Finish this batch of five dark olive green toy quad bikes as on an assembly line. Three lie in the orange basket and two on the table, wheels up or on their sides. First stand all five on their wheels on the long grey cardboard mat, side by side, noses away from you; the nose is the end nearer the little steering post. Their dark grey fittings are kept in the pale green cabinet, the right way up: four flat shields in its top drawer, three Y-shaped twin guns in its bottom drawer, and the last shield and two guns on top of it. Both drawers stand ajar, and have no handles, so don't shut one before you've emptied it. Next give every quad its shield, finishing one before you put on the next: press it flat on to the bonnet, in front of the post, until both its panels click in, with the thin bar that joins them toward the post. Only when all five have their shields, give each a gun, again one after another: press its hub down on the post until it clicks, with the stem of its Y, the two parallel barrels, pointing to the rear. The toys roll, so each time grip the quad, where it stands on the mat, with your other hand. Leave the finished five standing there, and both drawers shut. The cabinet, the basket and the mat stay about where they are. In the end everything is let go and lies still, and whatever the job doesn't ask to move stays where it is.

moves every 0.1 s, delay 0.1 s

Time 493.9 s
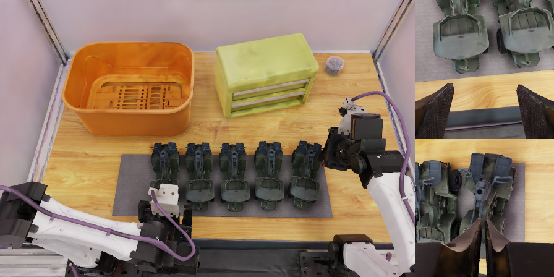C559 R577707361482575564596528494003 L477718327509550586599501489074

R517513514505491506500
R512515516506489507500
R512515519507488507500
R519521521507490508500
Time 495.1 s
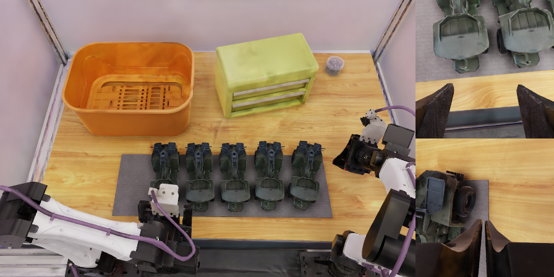C559 R593726368471571564592540498003 L477718327509550586599501489074

R488510508505495502500
R488508507504495502500
R489506507504496502500
R490505507504497502500
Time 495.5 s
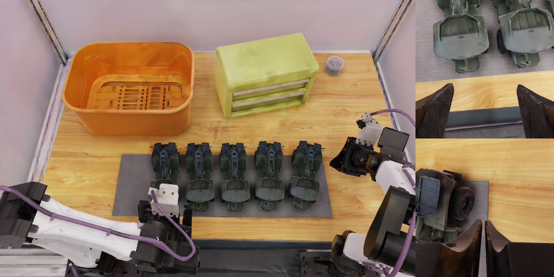C559 R591730369470570565592539500003 L477718327509550586599501489074

R489507506503497503500
R490509505502497503500
R490509505502497502500
R491506505503498502500
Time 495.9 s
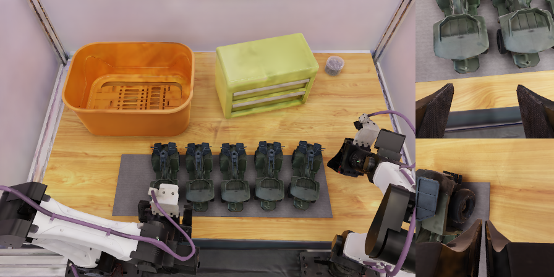C559 R590732369469570565592540501003 L477718327509550586599501489074

R492503505503498502500
R494501505503498502500
R495500505502498501500
R495501504502498502500
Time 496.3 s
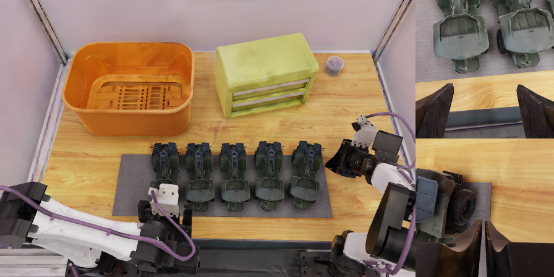C559 R589733370469569565592540502003 L477718327509550586599501489074

R495501503502498502500
R495501503
R495500501
R495499501
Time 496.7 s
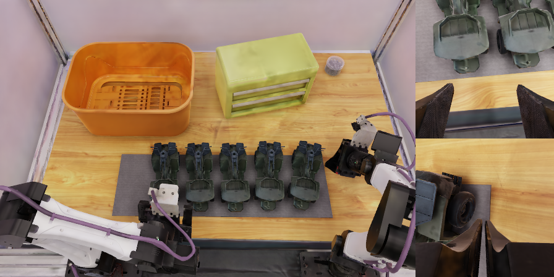C559 R589733370468568566592540502003 L477718327509550586599501489074

R496498500
R498499500
hold
hold
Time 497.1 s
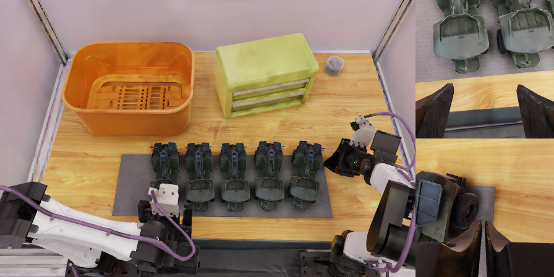C559 R588733371467567566591541504003 L477718327509550586599501489074

hold
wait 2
R498500501
R495500501
R492500502
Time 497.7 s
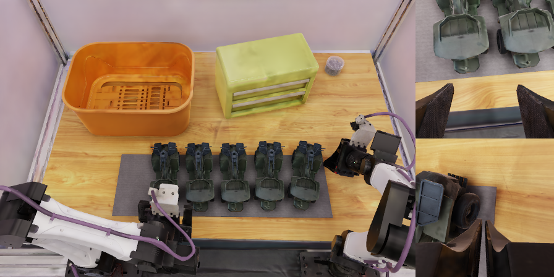C559 R587733371466567566591542504003 L477718327509550586599501489074

R491501503
R492501504
R494500505500502498500
R496500505500503497500
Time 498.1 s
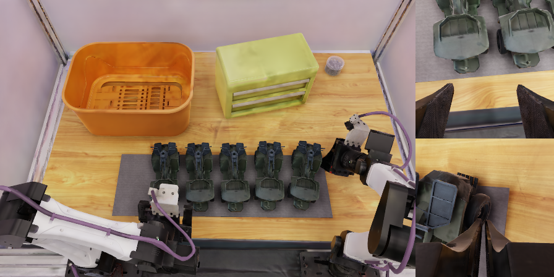C559 R583733371463567565590543506003 L477718327509550586599501489074

R496500505500503497500
R499500504500503497500
R499500504500503497500
R498500504500503498500
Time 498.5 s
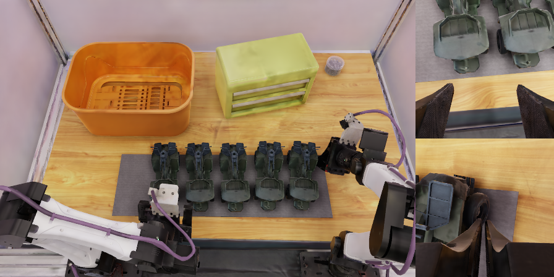C559 R581733372464567564590543506003 L477718327509550586599501489074

R499500504500503498500
R501500503501503498500
R503501502501503498500
R504501502501503497500
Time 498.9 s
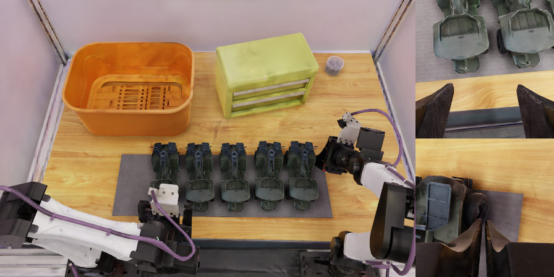C559 R580733372464567565590543506003 L477718327509550586599501489074

R504500502500503497500
R504499503501502497500
R504499502501502498500
R504498502
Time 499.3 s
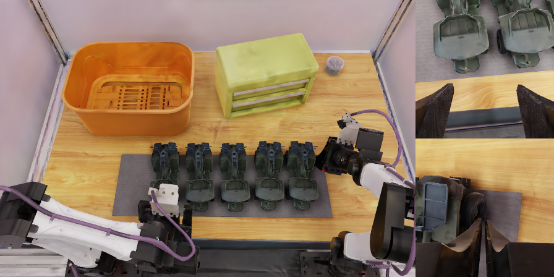C559 R580734372465568565591542504003 L477718327509550586599501489074

R503498502
R502498501
R501498501
R501498501
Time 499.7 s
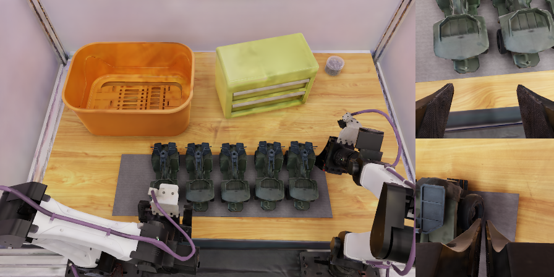C559 R581733373467568566591541504003 L477718327509550586599501489074

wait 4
R510496500
R520492500
R527485499
R527478500
R520467500500495500500
R515460498499494501500
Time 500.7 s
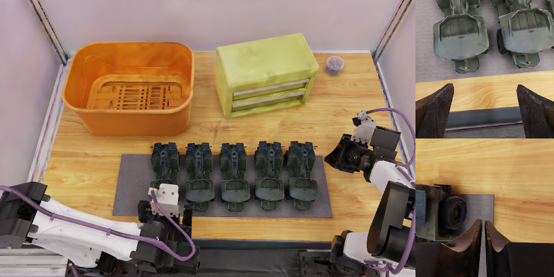C559 R591729374471567568592540499003 L477718327509550586599501489074

R511452495498493501540
R509447493498494502540
R506446491497494503540
R505447488496495504540
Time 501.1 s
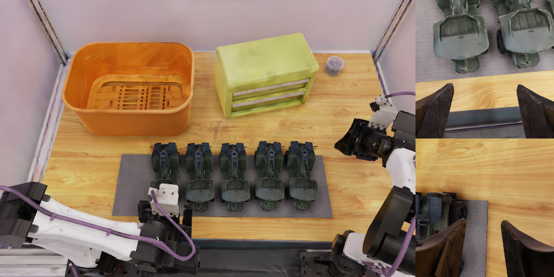C559 R598712376472566570592538502045 L477718327509550586599501489074

R499465488495495504540
R494483488495495504525
R490499488494495505505
R490502490495496504500
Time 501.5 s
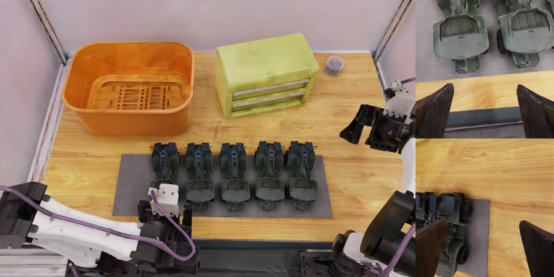C559 R600704375471567568592539502084 L477718327509550586599501489074

R492499494498496503500
R494498496499496503500
R496497498500497502500
R497497500
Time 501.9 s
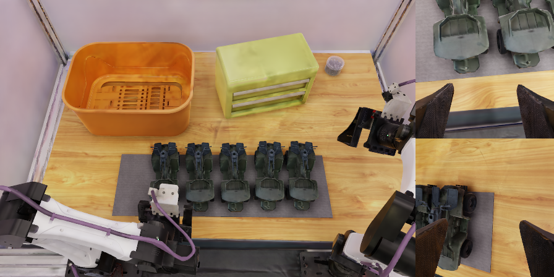C559 R598704373467568566591541503084 L477718327509550586599501489074

R499498501
hold
hold
hold
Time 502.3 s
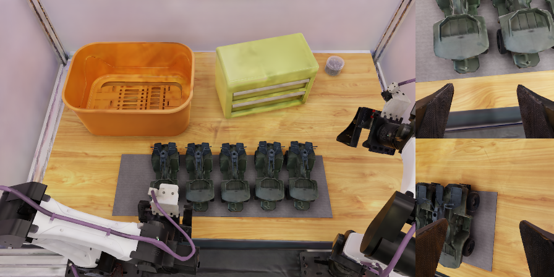C559 R597703373466567566591541504084 L477718327509550586599501489074

hold
hold
hold
hold
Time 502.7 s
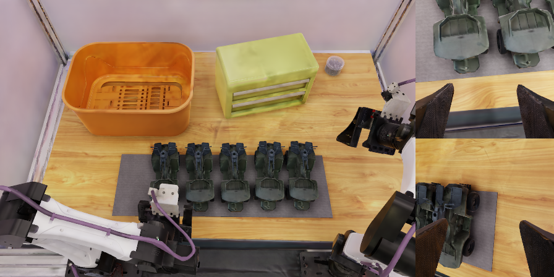C559 R597703373466567566591541504084 L477718327509550586599501489074

hold
hold
hold
hold
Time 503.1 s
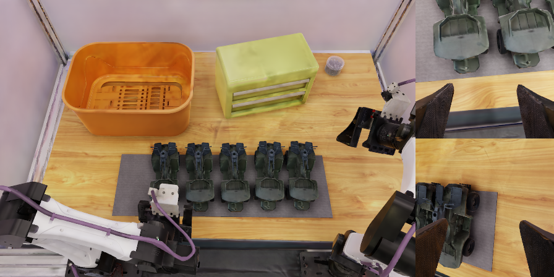C559 R597703373466567566591542504084 L477718327509550586599501489074

hold
hold
hold
hold
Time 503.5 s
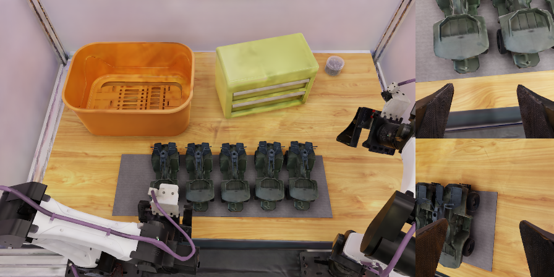C559 R597703373466567566591542504084 L477718327509550586599501489074

done
